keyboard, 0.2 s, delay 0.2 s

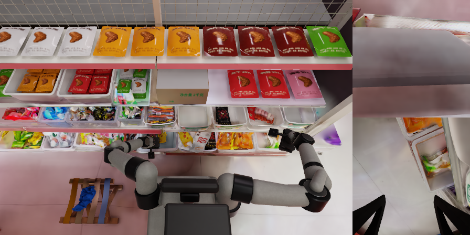R 577 1052 395, 4 99 11, 41 -12 90, 69. L -188 1346 518, -3 94 34, -100 -2 -4, 61. Camera 1592, -1 88 47, 100 1 0

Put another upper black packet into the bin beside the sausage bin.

L> d1 r16 s7 i1 j1 x40
